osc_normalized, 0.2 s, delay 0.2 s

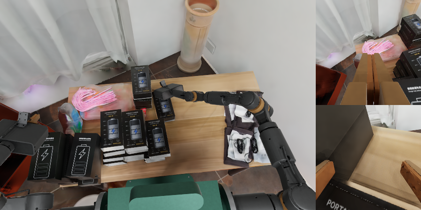R 668 -27 63, 58 50 -65, 45 -86 -26, 60. L 328 413 502, 81 -7 -58, -19 -97 -15, 0. Camera 24 15 1162, 44 -2 -90, -7 -100 -1

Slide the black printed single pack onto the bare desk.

[-0.048, 0.002, 0.007, -0.006, -0.004, 0.053, -0.68, 0.028, -0.028, -0.003, 0.009, 0.010, -0.025, 1.00]
